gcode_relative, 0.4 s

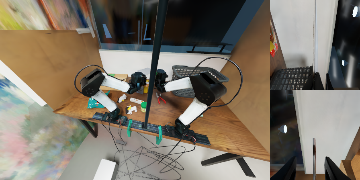R 394 -17 293, 98 21 1, 1 0 -100, 37. L 333 65 285, 99 -15 -1, 1 0 100, 3. Camera -296 9 621, 76 17 -63, 22 -98 0

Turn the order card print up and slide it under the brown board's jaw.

T1 G91 G1 X9.6 Y2.2 Z0.4 A0.0 B0.0 C0.0 S36.3
T2 G91 G1 X0.0 Y0.0 Z0.0 A0.0 B0.0 C0.0 S0.0
